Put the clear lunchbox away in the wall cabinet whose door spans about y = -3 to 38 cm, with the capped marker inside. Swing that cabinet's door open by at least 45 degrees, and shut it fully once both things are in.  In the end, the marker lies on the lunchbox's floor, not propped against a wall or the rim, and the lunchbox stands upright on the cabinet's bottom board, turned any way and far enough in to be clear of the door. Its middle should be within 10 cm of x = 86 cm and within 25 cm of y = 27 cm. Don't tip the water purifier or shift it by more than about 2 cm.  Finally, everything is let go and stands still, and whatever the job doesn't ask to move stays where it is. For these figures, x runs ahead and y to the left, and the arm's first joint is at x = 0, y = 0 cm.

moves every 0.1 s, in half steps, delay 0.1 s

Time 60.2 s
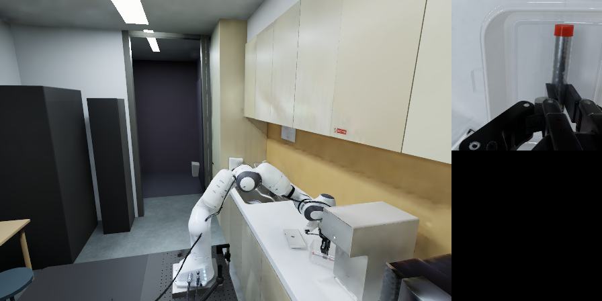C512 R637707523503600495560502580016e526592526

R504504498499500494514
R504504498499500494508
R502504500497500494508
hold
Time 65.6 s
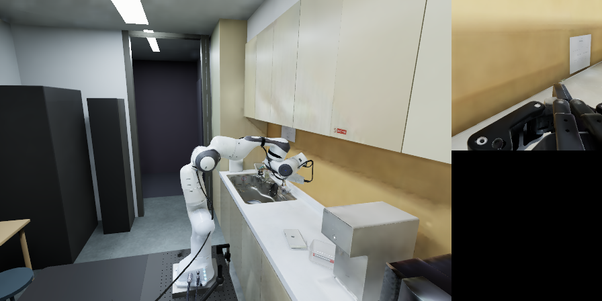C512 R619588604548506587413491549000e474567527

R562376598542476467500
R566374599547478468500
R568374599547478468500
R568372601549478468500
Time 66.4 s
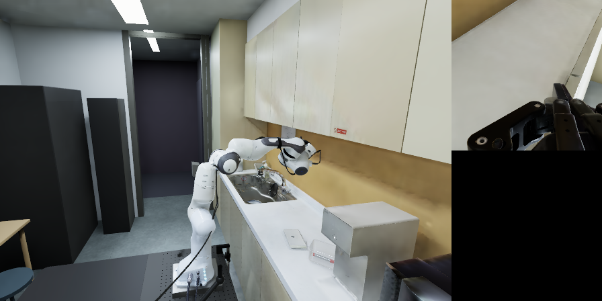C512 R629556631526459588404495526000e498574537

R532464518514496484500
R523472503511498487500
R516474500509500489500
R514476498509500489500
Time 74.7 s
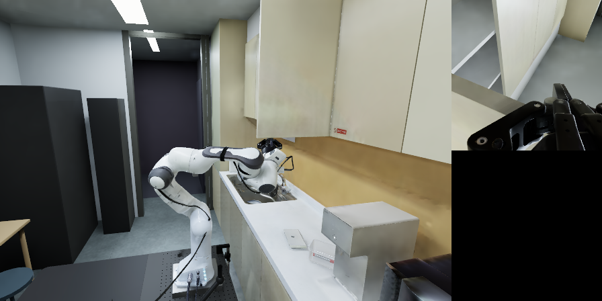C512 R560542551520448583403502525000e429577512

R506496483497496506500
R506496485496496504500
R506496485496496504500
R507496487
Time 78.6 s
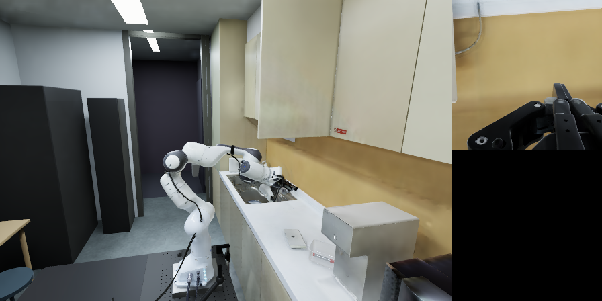C512 R600618546585547524479489597000e435576544

R540568467486536522500
R531552470488530516500
R535558474487532514500
R537564475487534514500
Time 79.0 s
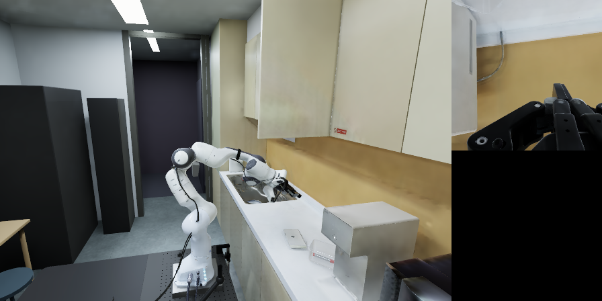C512 R605628545581558511494490599000e443575551

R531552476487528510500
R536560478487530508500
R540562477487532506500
R536554478486528504500
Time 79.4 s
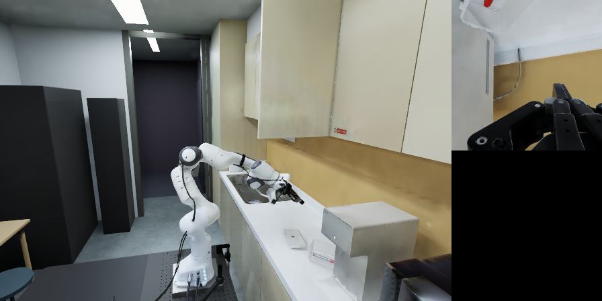C512 R610638544576565498508493599000e451576559

R540560481486530500514
R542564481486532498511
R538556481485530496508
R538562481483530492508
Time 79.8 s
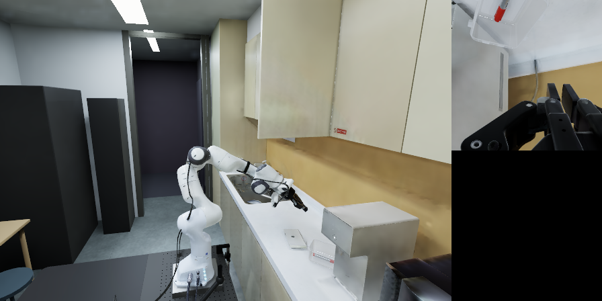C512 R615649545573568487521496598012e460579568

R540564481480532486508
R540564483480532484509
R542570481478534480510
R544572479477534478510
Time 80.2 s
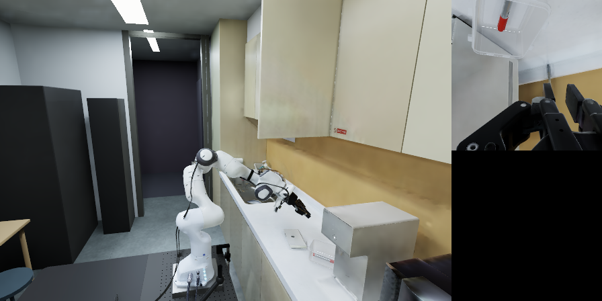C512 R621659547572566476534497594022e469587579

R544568477475534477507
R535550474477526478500
R533542472478524480509
R531536472480520482509
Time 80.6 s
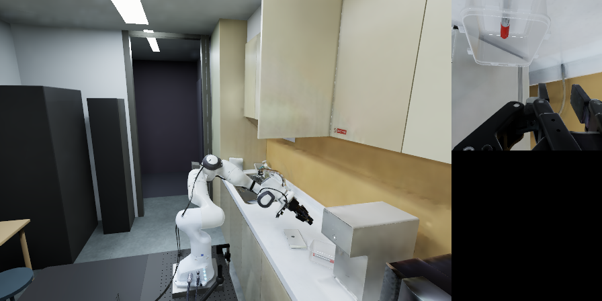C512 R626669548572560464547498588032e475603592

R529532474482520484506
R525532477484518486500
R524528477484514488500
R521526475485512490500
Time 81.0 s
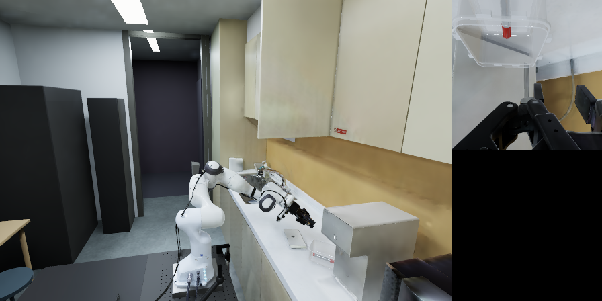C512 R629674548572554456553498584040e476616600

R519524476487512491500
R517522474489510491500
R517520476489510493500
R515520476489508493500
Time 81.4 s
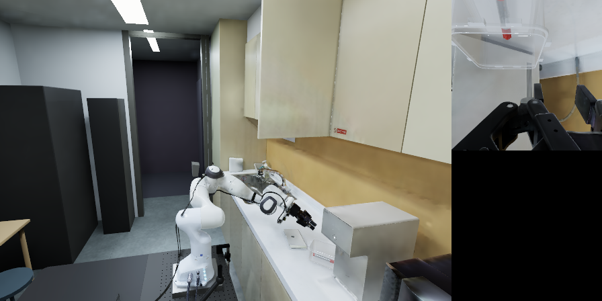C512 R631677548571551451557498582040e477625603

R511514477489506495500
R509510475491506495500
R507508475492504497500
R505506475494504497500
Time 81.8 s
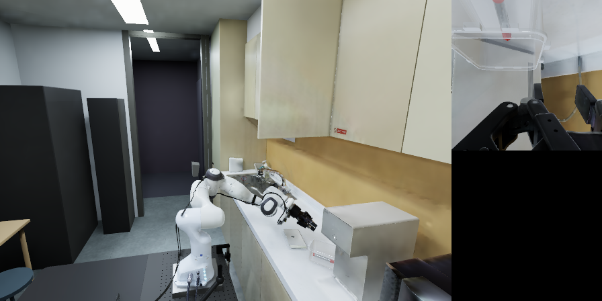C512 R632678548571549449559499581040e477630604

R505504475494502497500
R505504475494502497500
R503504477494502499500
R504504485494500499500
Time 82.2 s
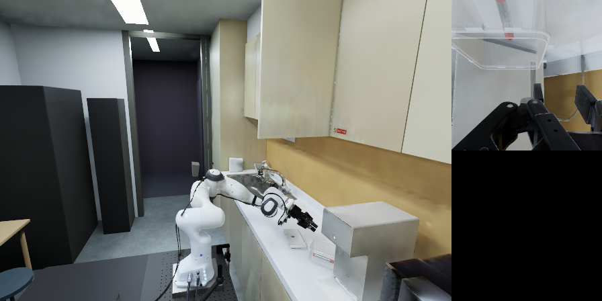C512 R632679546571548448560499580040e478632604

R503500494
hold
R500496504
R500496504
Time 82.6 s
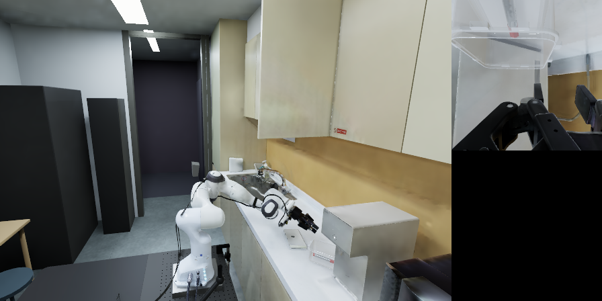C512 R632680545570546446560500580040e479634605

R498496502
R498496502
R498496502
hold
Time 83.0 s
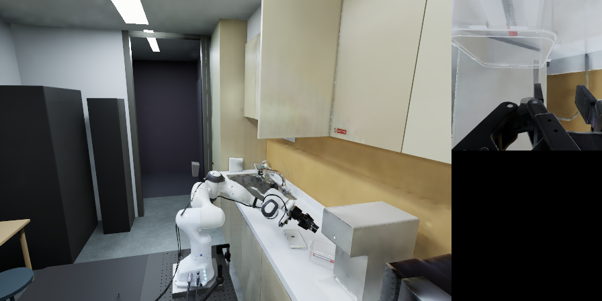C512 R632679545571546447560501580040e479635605

hold
hold
hold
hold
R513522486
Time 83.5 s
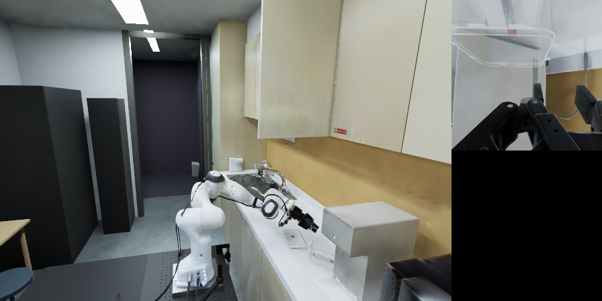C512 R633679545571546447560501580040e479634605

R531542472
R531542472
R542550467
R547548472502500502500
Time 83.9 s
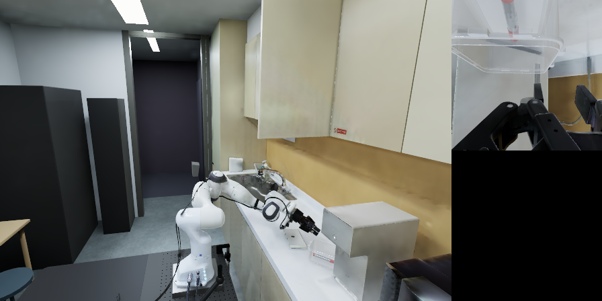C512 R634683542571546447560501580040e483634604

R546546479
R542544483
R535538488
R529536493
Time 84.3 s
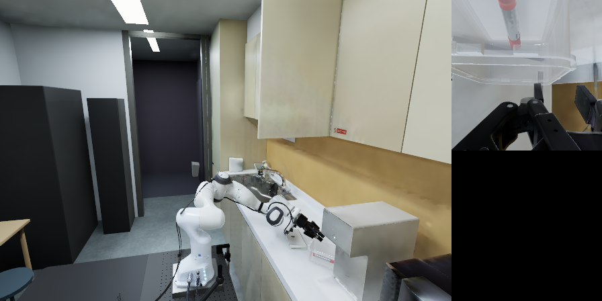C512 R639689537570547446560501580040e490635602

R524530497
R520528498
R518526498
R516528498
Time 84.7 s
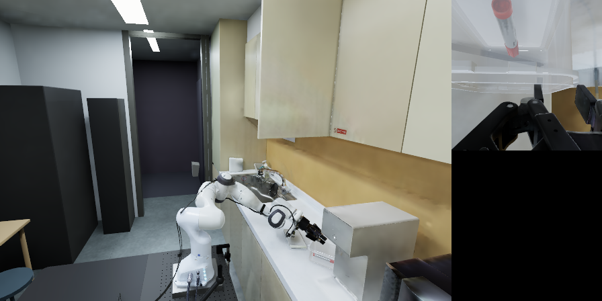C512 R642692536570547447560500580040e494636601

R516528496
R516528496
R516522496
R514516496
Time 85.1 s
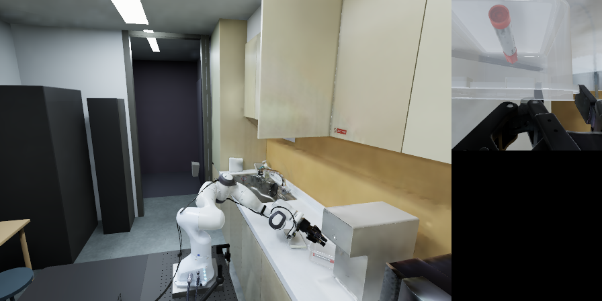C512 R643695536570548447560500580040e496636601

R512512499
R510510499
R510512499
R508512499
R508510497
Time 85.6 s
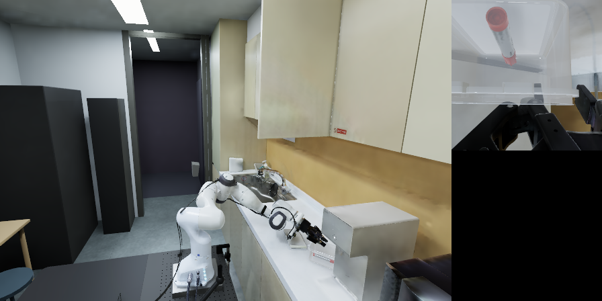C512 R643696536570548448560500580040e497637600

R508506497
R506502497
R504500498498500498488
R500500500500500498488
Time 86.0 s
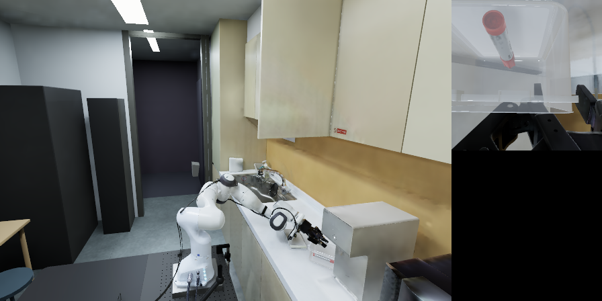C512 R644697536570548448560500580038e498637600

R500500500500500500492
hold
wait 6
R498498500500500500491
R498498500500500500491
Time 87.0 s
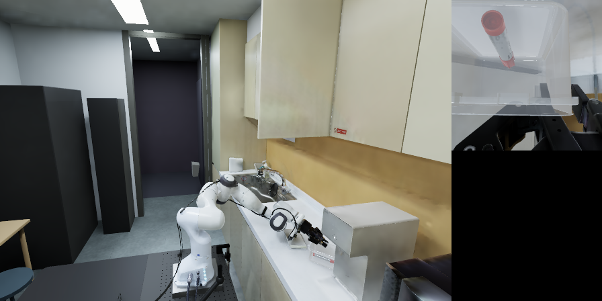C512 R644697536571547448560500580026e498638600

R498498500500500500494
hold
hold
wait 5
R498500500500500500481
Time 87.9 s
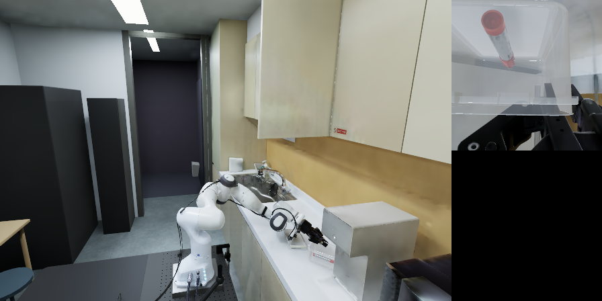C512 R644697536571547448560500580019e498638600

R498500500500500500481
R498500500500500500485
R498500500500500500493
R498500500500500500493
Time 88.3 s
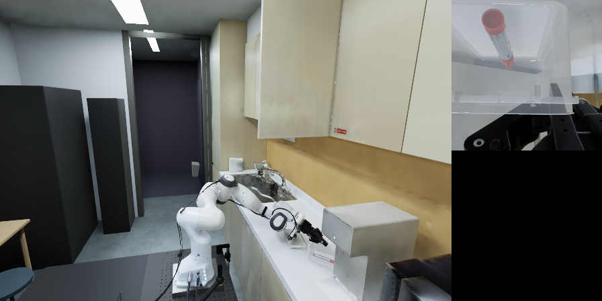C512 R644697536571547447560500580007e497638600

R498500500500500500493
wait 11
R495472507
R489442511
R482408520
R473390527
R462378535503504506493
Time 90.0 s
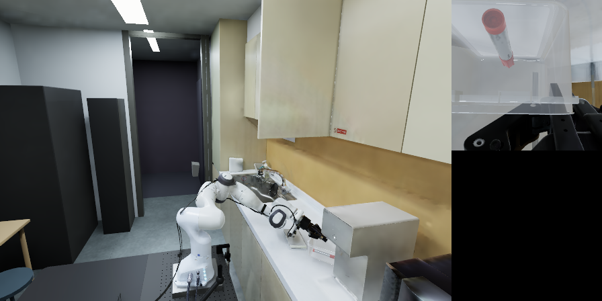C512 R644688537572545448559499581007e494635601

R454372540503504508493
R451366544503504506493
R449366544503504506493
R447366544501504506493
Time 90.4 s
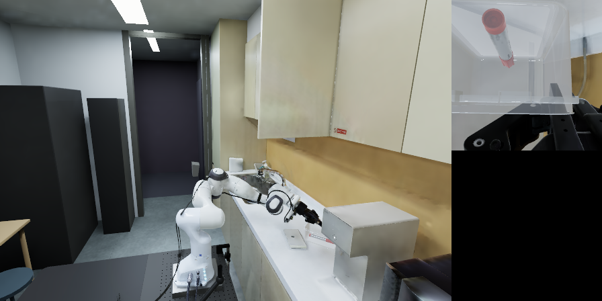C512 R638668544572546448559499581007e483628603

R449366544500504504493
R449364548500502504493
R450364552500500502493
R448364556502496502493
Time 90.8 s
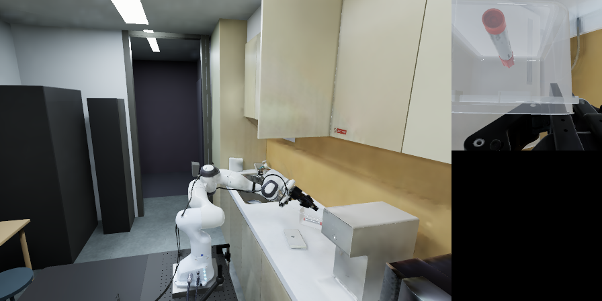C512 R632647550571546448559500581007e471623603

R449364560502492502493
R447366565500486504493
R448366569501484506493
R446366573501480506493
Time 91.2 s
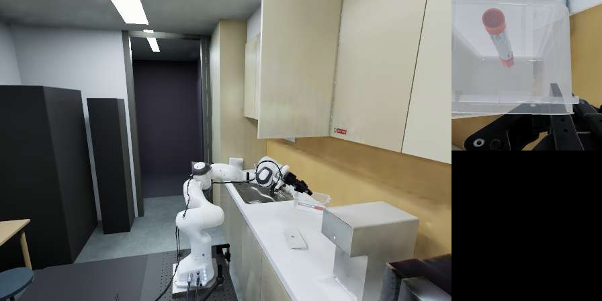C512 R624626558574545451556499583007e461617600

R447364579501476506493
R447362583501474506493
R445362585499472506493
R446362587498470504493
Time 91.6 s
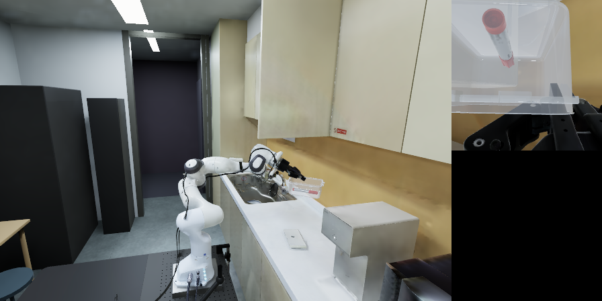C512 R616607567579546459546499589007e452610595

R444360589498468504493
R444360589498468504493
R442358589499468506493
R442356589498466504493
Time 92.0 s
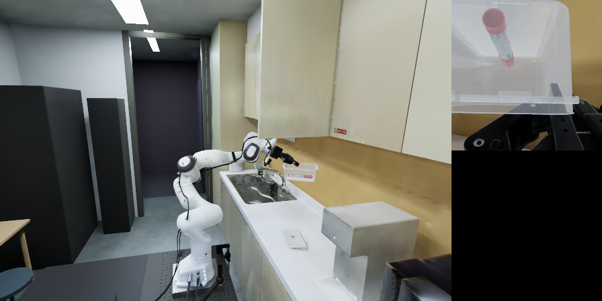C512 R609588577584546471533499594007e444602589

R440354592498466504493
R440352592498466504493
R438352592498466504493
R442352591498464504493
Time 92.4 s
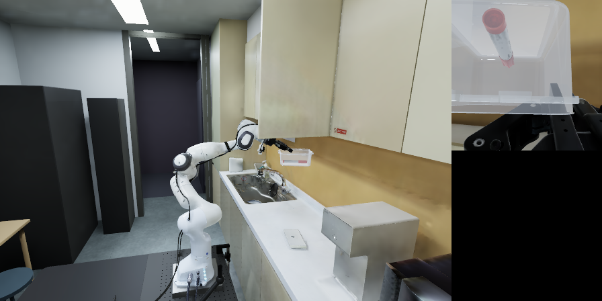C512 R601569588587546484518499598007e440595581

R444352589498462502493
R450352588498458502493
R454354586498456502493
R460356585498452500493
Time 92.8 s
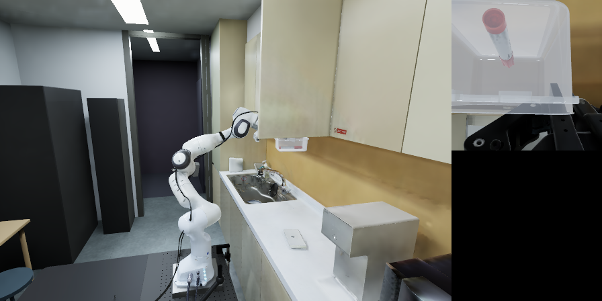C512 R595550598589546500501499600007e441587572

R466358585498450500493
R473360582498446500493
R477362581498442498493
R481360581498440498493
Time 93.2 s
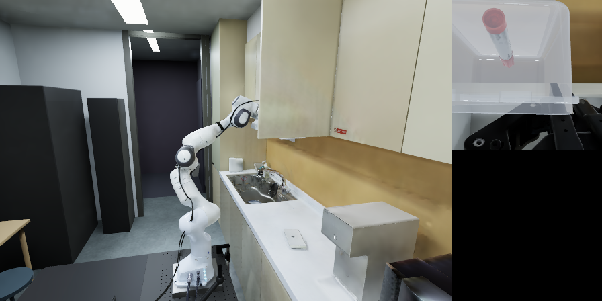C512 R593533607587545519479499598007e448578562

R481360583498436498493
R477390565500452498493
R473418543500468498493
R469444526498482498493
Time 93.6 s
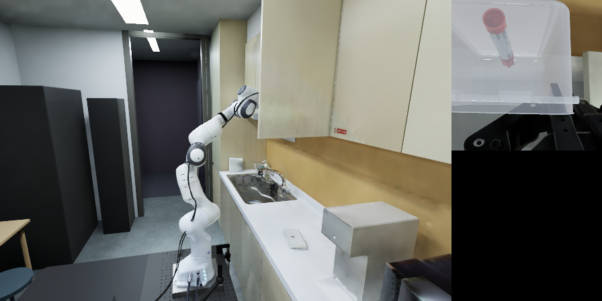C512 R595520615580545540456498590007e461571552

R461460525496490496493
R457468525494492497493
R456472521494496497493
R463478514496498496493
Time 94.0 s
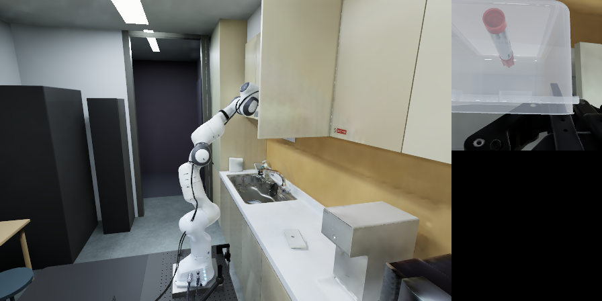C512 R594516617578544545451498587007e466570549

R478486505
R494496499
R501502494
R505504491
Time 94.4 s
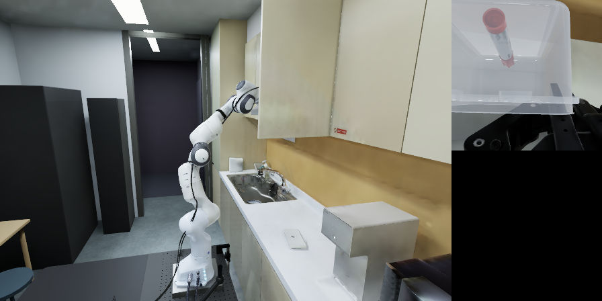C512 R590513620578544545450500586007e465570549

R507504491
R505504493
R504504498
R502504500
